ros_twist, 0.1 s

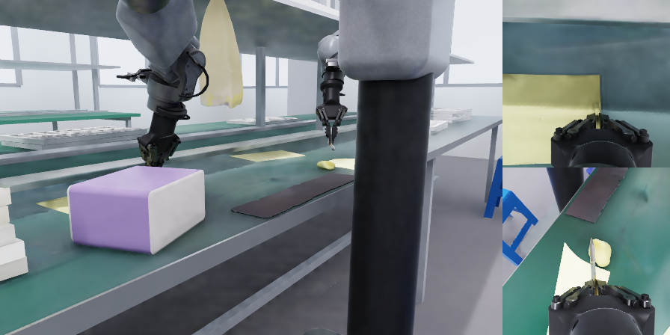R 272 -320 62, -22 39 -89, 87 50 0, 7. L 443 210 17, 41 -3 -91, 3 -100 5, 8. Camera -262 771 210, 59 -78 -18, -80 -60 0

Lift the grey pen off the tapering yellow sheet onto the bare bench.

right_twist: {linear: {x: 0.122, y: 0.169, z: -0.009}, angular: {x: -0.04, y: -0.02, z: -0.50}}
right_gripper: {position: 0.000}
left_twist: {linear: {x: -0.044, y: -0.240, z: 0.007}, angular: {x: -0.22, y: -0.01, z: -0.19}}
left_gripper: {position: 0.000}
